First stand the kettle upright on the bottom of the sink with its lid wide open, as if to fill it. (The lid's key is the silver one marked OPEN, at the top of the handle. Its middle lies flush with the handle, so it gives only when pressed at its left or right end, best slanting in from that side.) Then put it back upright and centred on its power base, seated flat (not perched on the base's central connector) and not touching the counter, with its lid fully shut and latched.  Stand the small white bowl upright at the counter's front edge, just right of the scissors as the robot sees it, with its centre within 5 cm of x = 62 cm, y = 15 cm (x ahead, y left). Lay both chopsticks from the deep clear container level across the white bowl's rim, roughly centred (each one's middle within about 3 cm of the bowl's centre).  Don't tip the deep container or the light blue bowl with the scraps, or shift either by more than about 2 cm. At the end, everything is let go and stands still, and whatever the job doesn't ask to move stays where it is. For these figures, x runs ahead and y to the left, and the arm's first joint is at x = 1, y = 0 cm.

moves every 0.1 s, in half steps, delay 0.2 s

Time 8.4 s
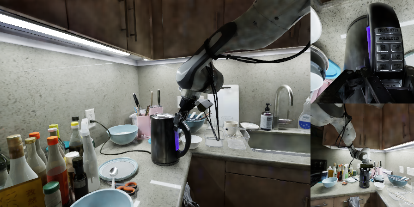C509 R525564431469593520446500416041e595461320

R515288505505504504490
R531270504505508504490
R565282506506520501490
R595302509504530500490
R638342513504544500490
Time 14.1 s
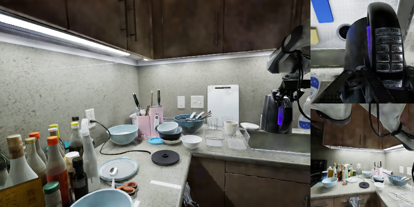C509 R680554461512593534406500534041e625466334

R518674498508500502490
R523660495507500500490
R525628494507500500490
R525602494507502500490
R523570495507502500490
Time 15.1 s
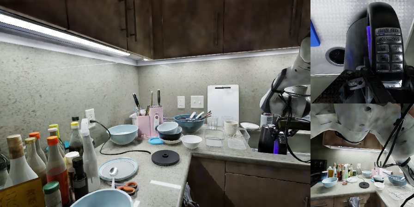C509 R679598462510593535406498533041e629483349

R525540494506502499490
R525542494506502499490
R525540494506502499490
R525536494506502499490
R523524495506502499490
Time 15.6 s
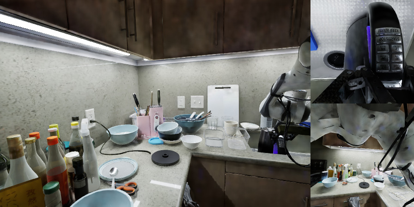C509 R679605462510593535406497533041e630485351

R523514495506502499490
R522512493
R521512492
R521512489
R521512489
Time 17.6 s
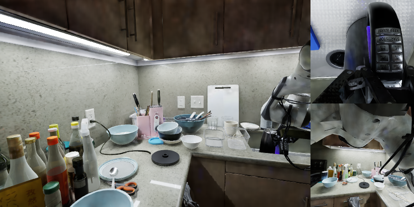C509 R682607462511592538406497533048e632487352

R497498499498500501510
R498494504
R497484499
R495478496
R494456483
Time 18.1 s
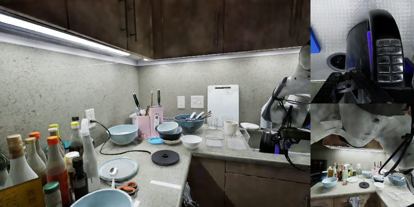C509 R682608461511592538406497533067e631486351

R492438472
R490428466497502499500
R490426461494502499500
R497442464491504489500
R507460470488508481500
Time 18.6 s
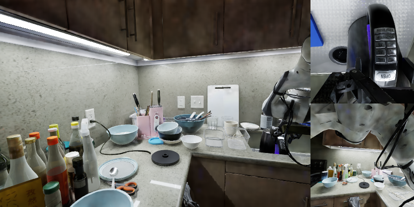C509 R682597459512591539406498534067e628481348

R516478480486512474500
R521492489485514469500
R521500496487512472500
R521508503488510477500
R519512507492508484500
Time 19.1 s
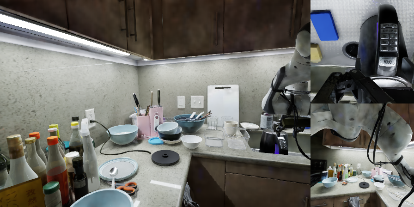C509 R684590455526590533408513537067e620477345

R517514508494506490500
R514512510496504493500
R512508511497502495500
R511506514497502495500
R507506515
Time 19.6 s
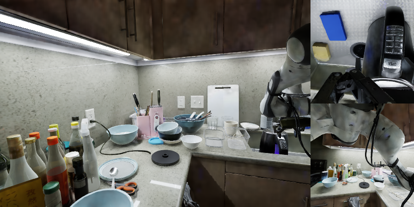C509 R685591454532590531410519539067e616479347

R504506514
R502506511
R501502506
hold
hold
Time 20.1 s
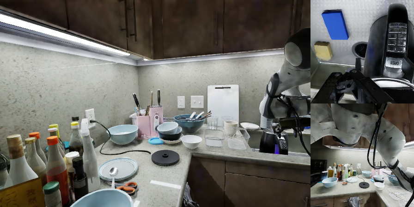C509 R686592456534589529410521539067e616480348

R500498496
R498498497
R497498495
R497498495
R497498495
R497498495
R497498495
R497498495
R497498495
R497498495
R497498495
R498498497
R496498498
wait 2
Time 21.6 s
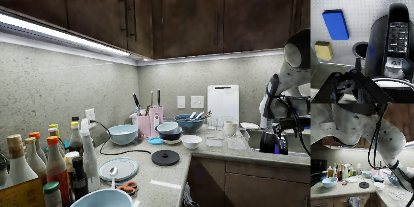C509 R687591456534590529411521540067e616481348

hold
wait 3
R501510506
R503518508
R503528512
R508534516
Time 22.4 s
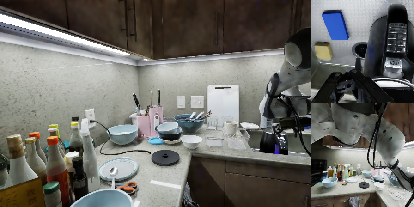C509 R686591456533590529410520539067e616480348

R512532516
R515524517
R514518519
R514512522
R514510522
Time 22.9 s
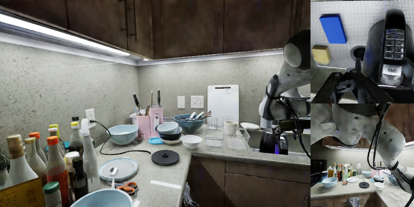C509 R685594455532590528410520539067e616481349

R514510522
R513512520
R512512516
R510510513
R506510506
R503502501
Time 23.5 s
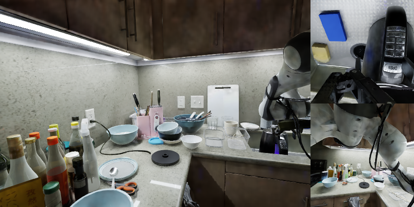C509 R686594457533590529410521539067e617482349

R501494497
R497476492499500503500
R494456490500500504500
R485450488501496513500
R474444485503492524500
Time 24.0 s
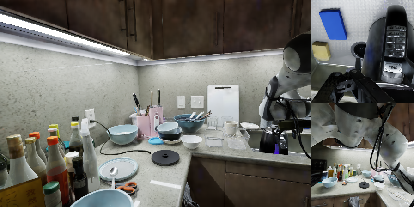C509 R687594458534589530410521539067e618482349

R462448481502488534500
R454452479502486541500
R456456478501486535500
R457460480499488529500
R462466481498490520500
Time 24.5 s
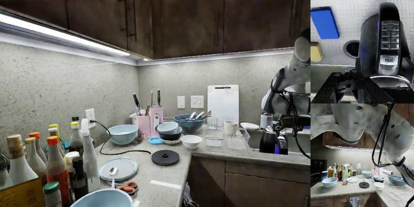C509 R685590459519592534407506536067e624479347

R463472483499492513500
R466476483496494509500
R471478483498494508500
R472478482497496507500
R477478482497496507500
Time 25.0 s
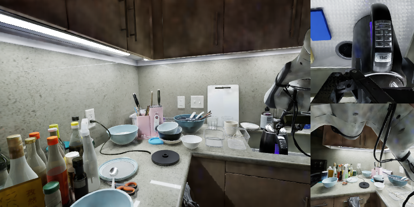C509 R683589459514593535406501534067e627476344

R478478480497496507500
R484482482499498506500
R488490484
R494498490
R497506495
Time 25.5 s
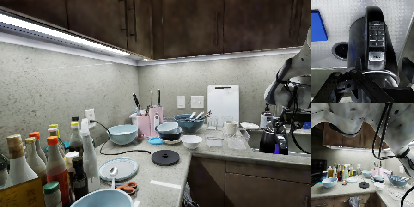C509 R681585457510593535405498532067e627474343

R500508500
R502506503
R504502507
R505500508
R505500508
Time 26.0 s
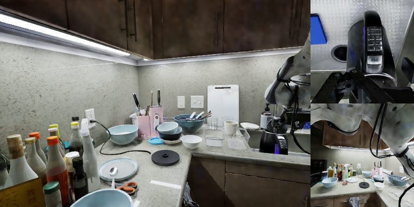C509 R680586455509594534405498532067e627473341

R505500508
R505500508
R505500508
R505502508
R506502506
R506504506
R505504504
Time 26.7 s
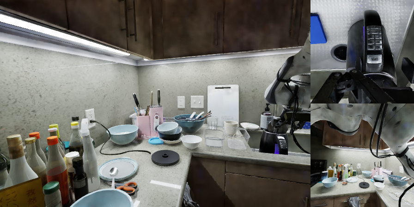C509 R680585456509593534405498532067e627473341

R505504504
R504504502
hold
hold
hold
